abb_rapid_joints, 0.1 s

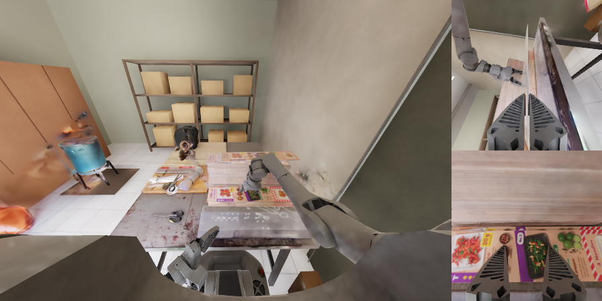R joints -54 -10 -20 -75 67 -68 -53, 391 -145 66, 42 -1 -91, -2 -100 0, 103. L joints 112 33 23 -86 76 -15 37, 133 60 75, 77 -63 -8, -12 -1 -99, 8. Base. Camera -237 23 718, 88 -1 -47, -1 -100 1
T_ROB_R: MoveAbsJ [-53.5,-10.2,-20.2,-74.5,66.7,-67.9,-53.4], vmax, fine, tool0;
T_ROB_R: g_MoveTo 103.0;
T_ROB_L: MoveAbsJ [111.8,33.2,23.3,-85.9,76.3,-15.0,37.5], vmax, fine, tool0;
T_ROB_L: g_MoveTo 7.9;
Set_base [0.0,0.0,0.0];

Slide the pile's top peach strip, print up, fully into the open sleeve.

T_ROB_R: MoveAbsJ [-53.4,-10.7,-20.8,-74.3,67.9,-67.9,-53.8], vmax, fine, tool0;
T_ROB_R: g_MoveTo 102.7;
T_ROB_L: g_MoveTo 0.0;
Set_base [-0.2,-0.2,0.0];
